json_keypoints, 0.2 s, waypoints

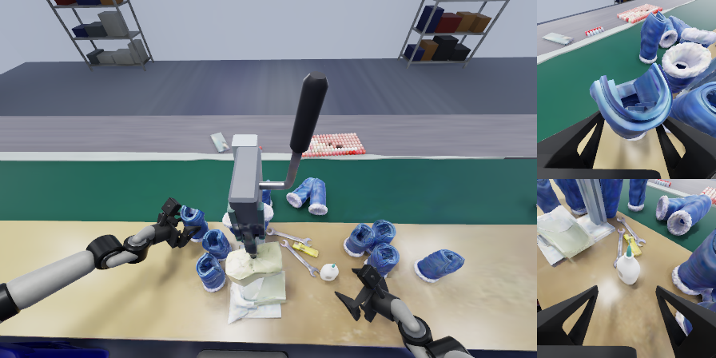R 345 -379 71, 58 58 -58, 71 -70 0, 88. L 514 121 112, 63 -53 -57, -64 -77 0, 72. Camera 172 -161 739, 65 3 -76, 2 -100 -2
{"right": {"points": [276.1, -448.3, 141.0, 306.8, -340.9, 71.3, 383.7, -417.3, 71.7]}, "left": {"points": [438.6, 184.2, 180.1, 485.2, 85.8, 112.0, 543.7, 156.5, 111.7]}}

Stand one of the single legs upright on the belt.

{"right": {"points": [275.8, -448.3, 140.9, 305.9, -340.3, 71.2, 384.0, -417.8, 71.6]}, "left": {"points": [472.9, 171.0, 185.0, 538.1, 91.5, 118.1, 568.1, 132.6, 117.9]}}
